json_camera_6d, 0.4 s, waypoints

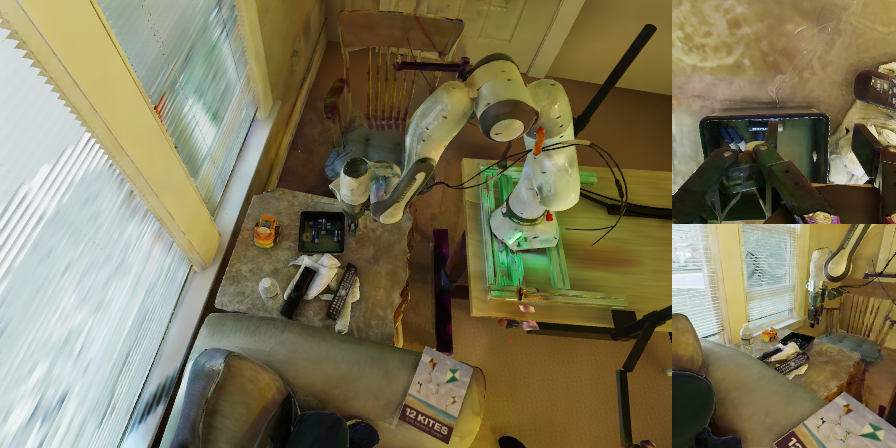R 58 10 1477, 1 48 88, -8 87 -48, 58. Camera 1494, 0 -46 -89
{"arm": {"position": [0.058, 0.010, 1.477], "rotation": [0.997, 0.063, -0.047, -0.078, 0.875, -0.478], "gripper": 0.058}}

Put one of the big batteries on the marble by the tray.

{"arm": {"position": [-0.004, 0.029, 1.614], "rotation": [0.997, 0.069, -0.040, -0.080, 0.880, -0.469], "gripper": 0.058}}
